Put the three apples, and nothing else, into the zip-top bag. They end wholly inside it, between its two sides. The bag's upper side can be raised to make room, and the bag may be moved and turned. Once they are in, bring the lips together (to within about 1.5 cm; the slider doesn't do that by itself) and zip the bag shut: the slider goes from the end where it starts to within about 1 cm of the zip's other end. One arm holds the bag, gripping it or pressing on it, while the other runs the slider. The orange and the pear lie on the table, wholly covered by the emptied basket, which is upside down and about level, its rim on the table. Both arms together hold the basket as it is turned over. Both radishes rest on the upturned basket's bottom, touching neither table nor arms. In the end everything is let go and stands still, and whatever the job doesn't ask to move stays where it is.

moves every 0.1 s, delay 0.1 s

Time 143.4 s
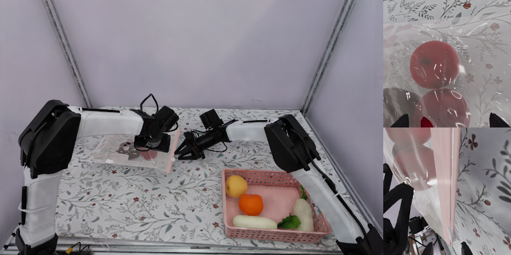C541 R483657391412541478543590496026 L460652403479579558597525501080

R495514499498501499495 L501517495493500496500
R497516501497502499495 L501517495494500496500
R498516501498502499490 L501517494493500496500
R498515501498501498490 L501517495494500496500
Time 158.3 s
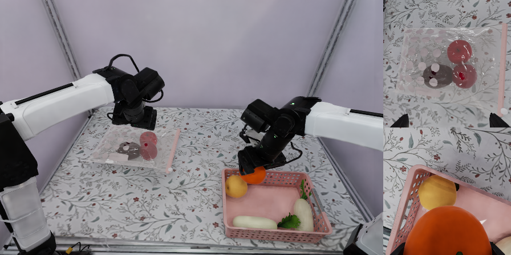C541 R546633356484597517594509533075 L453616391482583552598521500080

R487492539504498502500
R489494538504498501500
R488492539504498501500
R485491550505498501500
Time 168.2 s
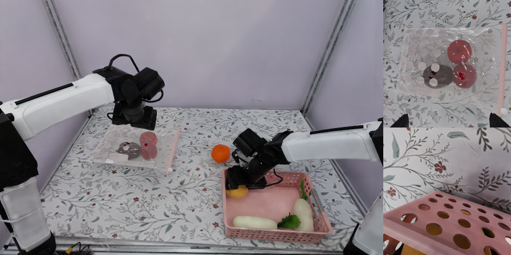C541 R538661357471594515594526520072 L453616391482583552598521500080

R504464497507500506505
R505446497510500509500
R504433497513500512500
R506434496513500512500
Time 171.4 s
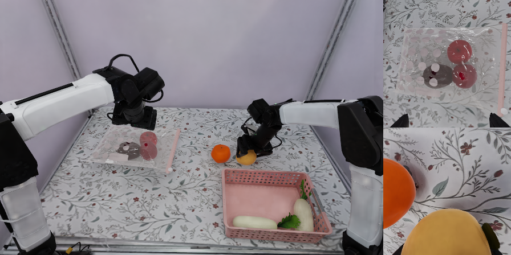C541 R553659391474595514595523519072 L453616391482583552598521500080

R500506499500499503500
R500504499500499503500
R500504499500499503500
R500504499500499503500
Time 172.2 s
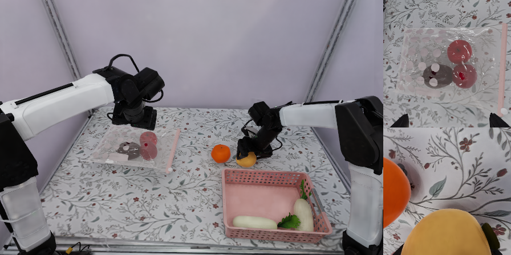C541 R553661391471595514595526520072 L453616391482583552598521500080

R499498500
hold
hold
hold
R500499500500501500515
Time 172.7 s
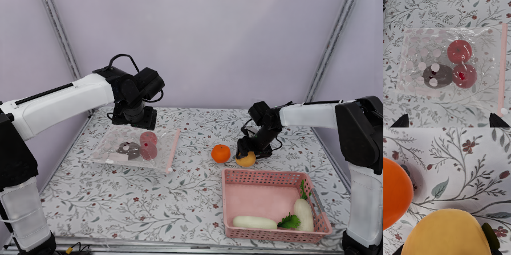C541 R553660391471595514594526520073 L453616391482583552598521500080

R500499500500501500515
R500499500500501500512
hold
hold
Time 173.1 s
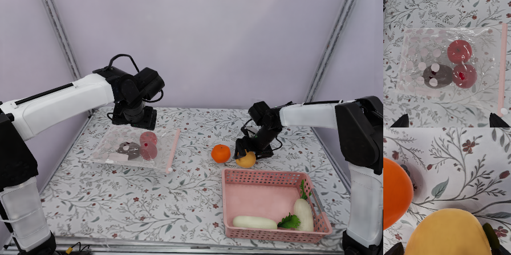C541 R553661391471595514594526520086 L453616391482583552598521500080

hold
R503479498505500501500
R506460497509500503500
R509442495514501505500
R511430496517502506500
R515445483513505502495
R517467471507508499495
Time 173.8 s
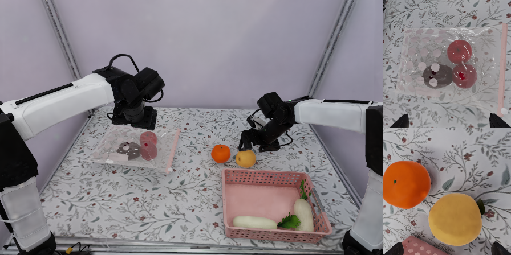C541 R555642389465589529593529523085 L453616391482583552598521500080

R520486462501511495500
R521494459499513494494
R520493458498514493495
R520492456498515493500
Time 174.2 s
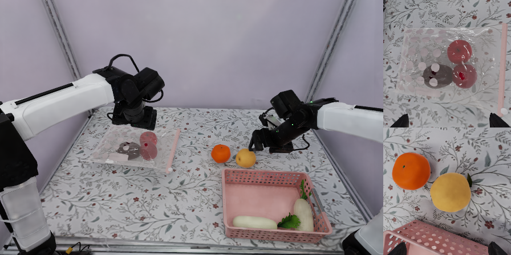C541 R561637377470589533595526515076 L453616391482583552598521500080

R517494468499512494500
R519496467498513493495
R521498465498514492495
R524498457497515491495
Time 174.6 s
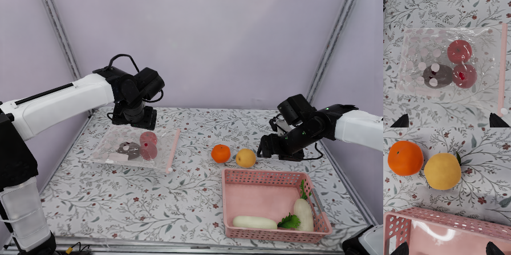C541 R565634367477590536597523505072 L453616391482583552598521500080

R521497465498513493500
R522497465498514493495
R524500464497515492495
R526503456496515490500
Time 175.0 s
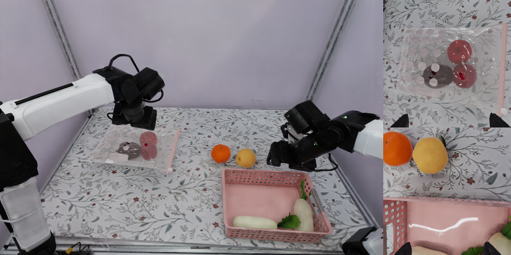C541 R569632356484591538598520495067 L453616391482583552598521500080

R523502466497513491500
R524507466498514491500
R526514465498515490500
R527519461497515490500
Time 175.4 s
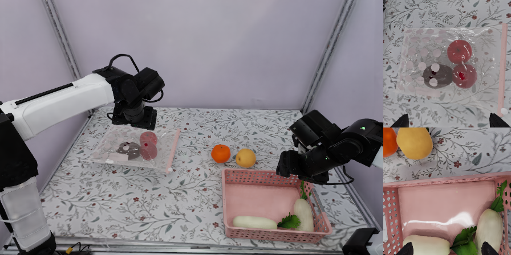C541 R573632345491592538598516485066 L453616391482583552598521500080

R524513471498513491500
R522512478500513492500
R520513483500512492500
R519516482500510492500
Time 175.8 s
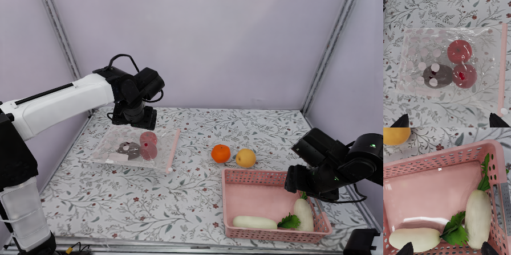C541 R577637335498593537596512476066 L453616391482583552598521500080

R518512485500509493500
R516510488501508493500
R515508491501507493500
R514508492501506493500
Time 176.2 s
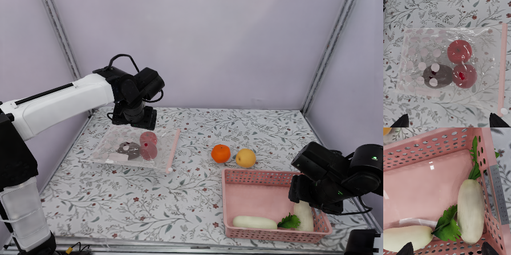C541 R578639332501593537595511472066 L453616391482583552598521500080

R514507493501506493500
R514506493501505493500
R514506493501505493500
R513505495501504493500
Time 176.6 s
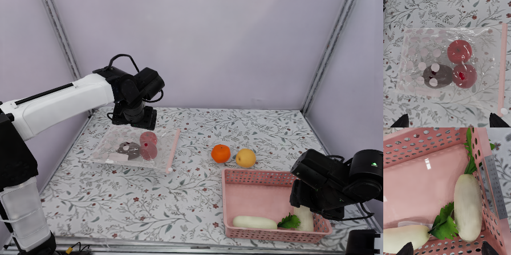C541 R579641330502593537594510468066 L453616391482583552598521500080

R513503498501503493500
R512502500501503493500
R511501501501502493500
R511501500501502493500
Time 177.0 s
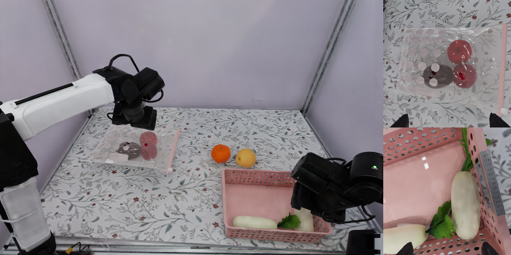C541 R580642329503593537594510467066 L453616391482583552598521500080

R511501500501501493500
R509501500501501494500
R506501500501500496500
R504501500
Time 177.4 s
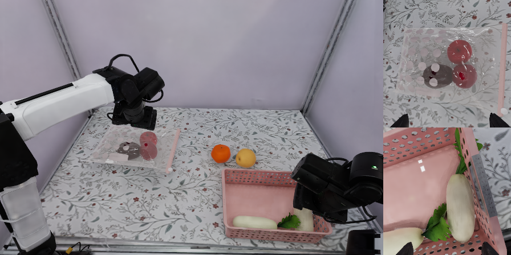C541 R582641329507592538594507466066 L453616391482583552598521500080

hold
hold
hold
hold
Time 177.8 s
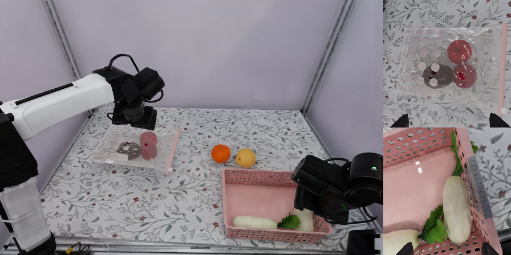C541 R583642329509592538594505466066 L453616391482583552598521500080

R502512502498497498500
R506524504496495495500
R507537506494495492500
R503541509493496493500
R497541511493496495500
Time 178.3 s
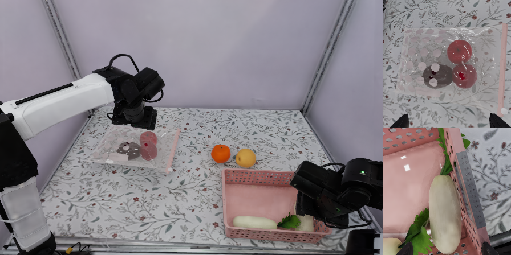C541 R587649329518593533594493468066 L453616391482583552598521500080

R495546511492497496500
R488547510493498501500
R483539509495498506500
R480515512501498509500
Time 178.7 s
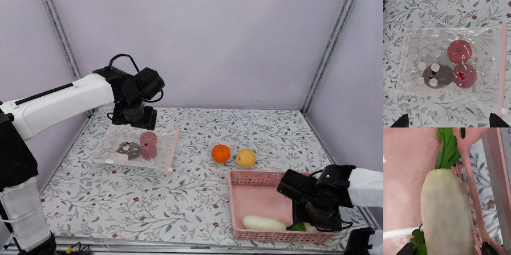C541 R590663329530593523593477471066 L453616391482583552598521500080

R483504511503499510500
R488502506501499507495
R491502503500499505495
R493502502499499505490
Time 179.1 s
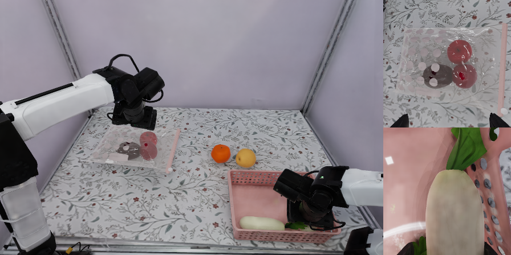C541 R588664332525593526594483471060 L453616391482583552598521500080

R493501501499500504490
R494501501499500504490
R495500500499500503490
R497500500500500502490
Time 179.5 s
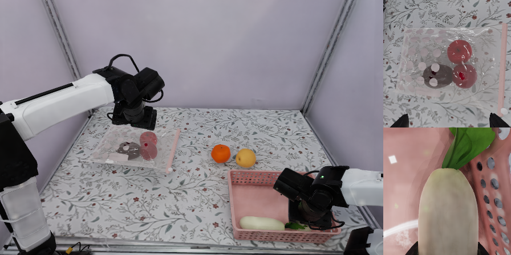C541 R587664332523594525594485471049 L453616391482583552598521500080

R498500500500500501490
R499499500500500501495
R499499500500500500495
R498481501503500504495
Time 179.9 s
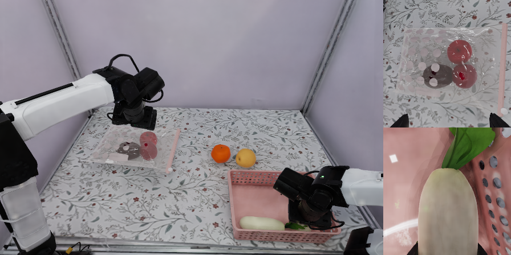C541 R586664332522594525595486471049 L453616391482583552598521500080

R496462502507500507505
R494444504510500510500
R495435504511500510500
R500437500509501508500
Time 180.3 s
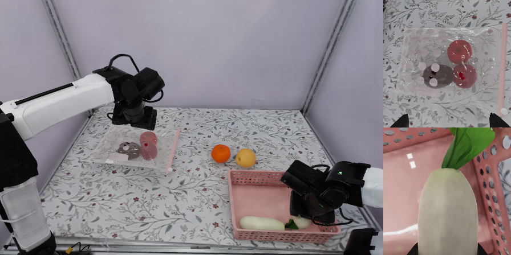C541 R582648334507592537596504471049 L453616391482583552598521500080

R503441496508501506500
R508450504506500504500
R510457513505500502500
R514475526502498498500
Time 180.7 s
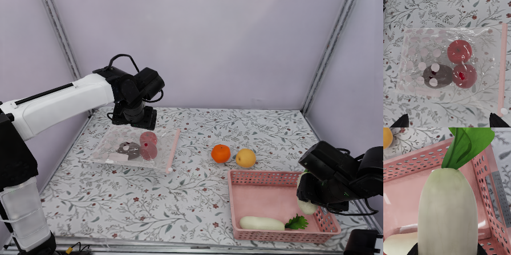C541 R584633337501589545594514470049 L453616391482583552598521500080

R516488535500495495500
R515499541498492493500
R505498534500491495500
R502494539503489497500
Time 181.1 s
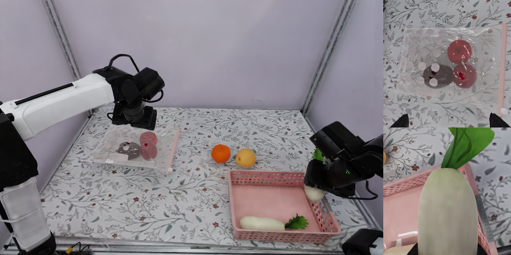C541 R590635345507592538595505469049 L453616391482583552598521500080

R502492544504489497500
R507490552505491497500
R505491543505493497500
R504492543505492497500
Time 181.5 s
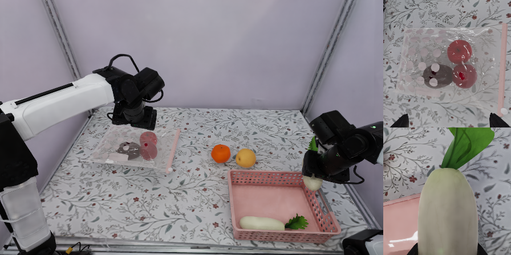C541 R593636355508593536596502474049 L453616391482583552598521500080

R506491544505492497500
R511491553505493496500
R508493543505495497500
R507493543505494496500
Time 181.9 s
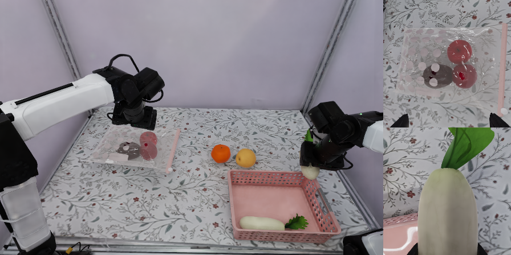C541 R596637366509593536598499479049 L453616391482583552598521500080

R508492544505493496500
R512492553504494495500
R510494543504495496500
R510494542504495496500
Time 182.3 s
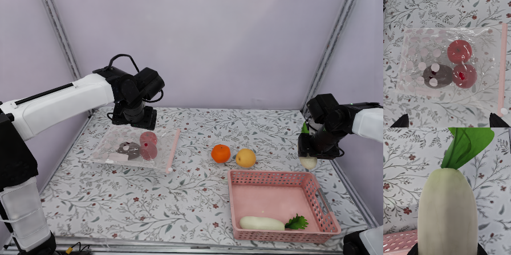C541 R599637376511593535598495483049 L453616391482583552598521500080

R511493543504494496500
R514493552504495495500
R511495543504496496500
R510498541503496496500
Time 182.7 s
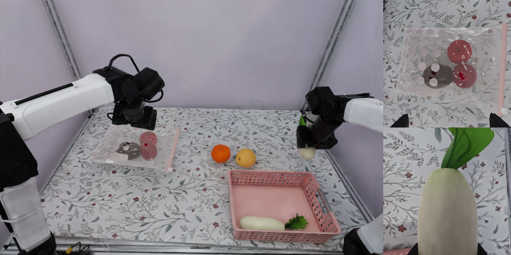C541 R602639387512593535599492488049 L453616391482583552598521500080

R512498542503496496500
R514498548503496495500
R516506549502496496500
R515511547501497496500
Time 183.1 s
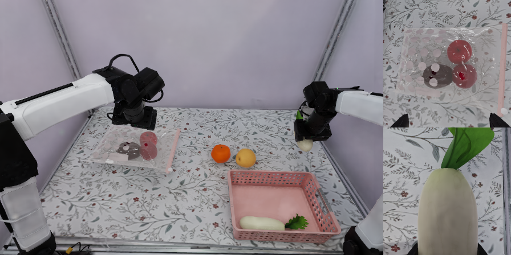C541 R606641399514593534599489491049 L453616391482583552598521500080

R514510542501497497500
R513514542501498498500
R513516541501499498500
R511515538501499499500
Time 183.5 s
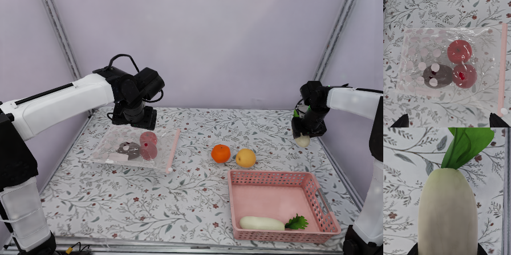C541 R609647408514594532599487493049 L453616391482583552598521500080

R512518539501499499500
R512519538500499500500
R511516537
R510517532500500500500
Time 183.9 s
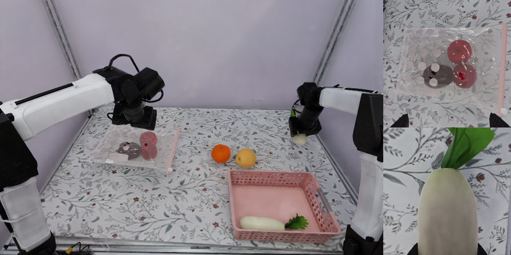C541 R613654418514594530599487494049 L453616391482583552598521500080

R508515525
R507511521
R506509517499500499500
R506508514
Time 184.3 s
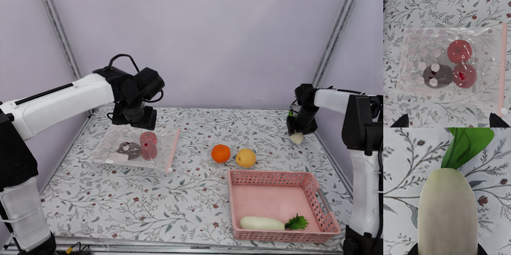C541 R614660425514595529599487494049 L453616391482583552598521500080

R505505511
R504506506
R503507503
R503507503
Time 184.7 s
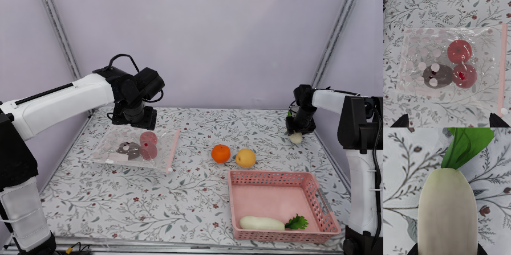C541 R615661427514595528599487494049 L453616391482583552598521500080

R503509504
R503511504
R503510504
R503508504
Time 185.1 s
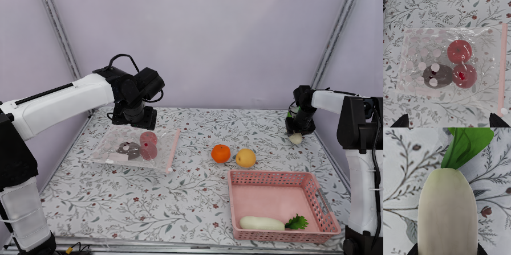C541 R615663427514595528599487494049 L453616391482583552598521500080

R503506503
R503506502
R503506501
R502505500
